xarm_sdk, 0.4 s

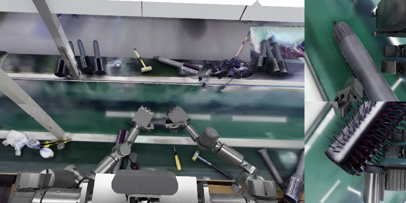R 494 -166 40, -1 -9 -100, -100 -6 2, 84, tips -59 -42 149, -87 -146 147, -51 -145 140, -6 -90 63. L 496 25 37, -3 4 -100, 100 3 -3, 53, tips -57 80 130, -66 138 125, -44 166 129, -11 105 33. Camera -14 -9 1227, 48 -1 -87, 3 -100 2
right.set_servo_cartesian([494.0, -165.7, 40.1, 178.9, -4.9, -86.2])
right.set_gripper_position(574)
right.move_thumb(-58.9, -42.0, 148.8)
right.move_index(-86.9, -146.0, 146.6)
right.move_middle(-51.0, -144.8, 139.7)
right.move_ring(-5.8, -89.7, 62.6)
left.set_servo_cartesian([496.4, 25.4, 37.4, -178.2, -2.4, 91.9])
left.set_gripper_position(347)
left.move_thumb(-57.2, 80.0, 130.4)
left.move_index(-65.6, 137.8, 125.3)
left.move_middle(-44.3, 165.8, 129.4)
left.move_ring(-10.9, 104.9, 33.2)

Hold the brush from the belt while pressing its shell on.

right.set_servo_cartesian([494.0, -165.8, 40.3, 178.9, -4.9, -86.3])
right.set_gripper_position(343)
right.move_thumb(-59.2, -42.3, 148.8)
right.move_index(-87.5, -146.9, 146.7)
right.move_middle(-51.2, -145.2, 139.8)
right.move_ring(-5.8, -89.8, 62.9)
left.set_servo_cartesian([499.6, 22.9, 51.1, -178.3, -9.6, 90.5])
left.set_gripper_position(358)
left.move_thumb(-57.1, 80.2, 130.2)
left.move_index(-65.4, 137.5, 125.2)
left.move_middle(-44.1, 165.2, 129.4)
